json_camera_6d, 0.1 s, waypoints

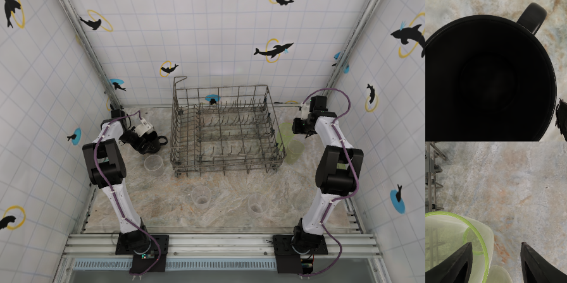R 394 -60 1046, -4 8 100, 100 6 4, 41. L -321 9 1097, 38 26 89, 69 57 -46, 96. Camera 971, -2 -57 -82
{"right": {"position": [0.394, -0.060, 1.046], "rotation": [0.056, -0.995, 0.084, 0.998, 0.059, 0.037], "gripper": 0.041}, "left": {"position": [-0.321, 0.009, 1.097], "rotation": [0.620, -0.784, -0.039, 0.686, 0.565, -0.457], "gripper": 0.096}}

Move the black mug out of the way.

{"right": {"position": [0.388, -0.049, 1.060], "rotation": [0.053, -0.993, 0.108, 0.998, 0.057, 0.034], "gripper": 0.040}, "left": {"position": [-0.318, -0.004, 1.103], "rotation": [0.595, -0.801, -0.057, 0.714, 0.560, -0.419], "gripper": 0.096}}
